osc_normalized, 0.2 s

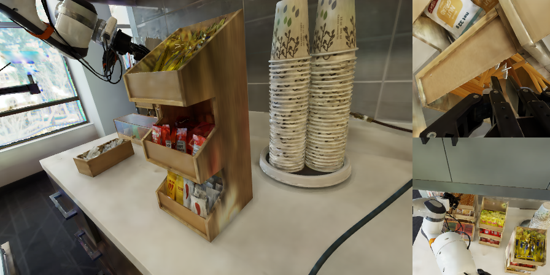R 724 225 330, 71 -42 -57, 65 69 31, 15. Camera 197 -513 324, 66 65 -37, 66 -74 -13

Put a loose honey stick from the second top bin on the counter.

[-0.001, -0.003, 0.000, 0.000, 0.000, 0.000, 0.66]
